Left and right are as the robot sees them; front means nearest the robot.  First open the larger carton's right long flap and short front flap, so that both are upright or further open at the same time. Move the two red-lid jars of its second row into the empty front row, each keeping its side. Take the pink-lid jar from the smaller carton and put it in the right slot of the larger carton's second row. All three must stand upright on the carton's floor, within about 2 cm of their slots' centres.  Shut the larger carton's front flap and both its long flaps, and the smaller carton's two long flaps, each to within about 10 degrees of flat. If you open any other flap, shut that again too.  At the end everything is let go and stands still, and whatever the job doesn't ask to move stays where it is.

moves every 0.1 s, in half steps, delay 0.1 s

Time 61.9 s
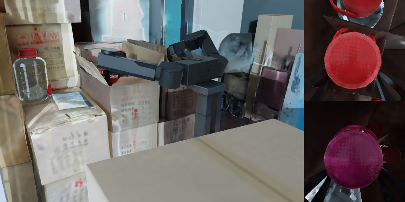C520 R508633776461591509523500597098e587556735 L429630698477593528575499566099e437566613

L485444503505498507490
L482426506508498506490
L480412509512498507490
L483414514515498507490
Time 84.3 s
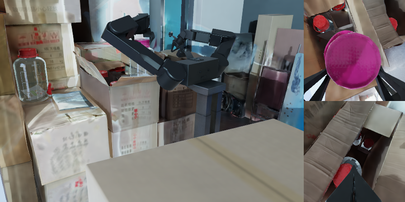C520 R540591770447579530551502586000e638558727 L481564679494591541599499515099e452532590

R576490540502500507500 L502410501519500502490
R576492540499502507500 L498400506523498501490
R578490544499504507500 L489408519523496501490
R576488543501502506500 L486422533522498502490
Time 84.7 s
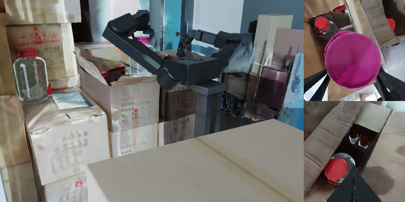C520 R552591776443578527548505588000e647563724 L481558680494591542599500514099e454530591

R575488541502502507500 L482432537520498501490
R578490544501502508500 L475444546517496498490
R581490541499502507500 L467450556516496500490e515488520
R578488541499504507500 L466448557517496498490e516486521
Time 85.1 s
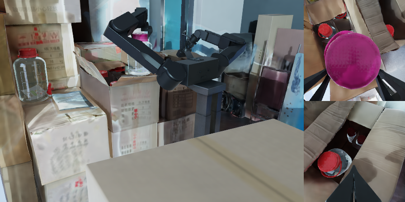C520 R565591783441577525545505589000e652567721 L477556689493590544599501513099e455530596

R576490540500504510500 L464442556517496498490
R575488538500502510500 L463440560517496498490
R576490537498502509500e516504487 L461442563517494498490
R576490540497502510500 L465442562517496498490
